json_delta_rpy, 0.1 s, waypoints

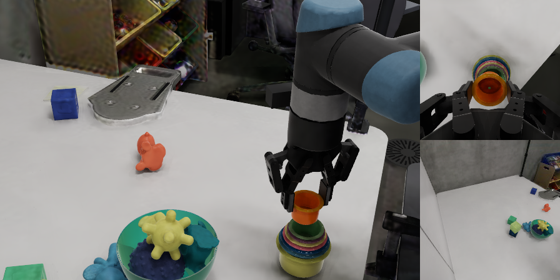R 339 -117 137, 0 0 -100, -82 -58 0, 47. Camera 261 519 656, 29 -78 -55, -94 -34 0

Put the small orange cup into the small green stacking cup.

{"arm": {"position": {"x": -3.5, "y": 0.0, "z": -8.0}, "rotation": {"roll": 0.0, "pitch": 0.1, "yaw": -0.2}, "grip": 0.09}}
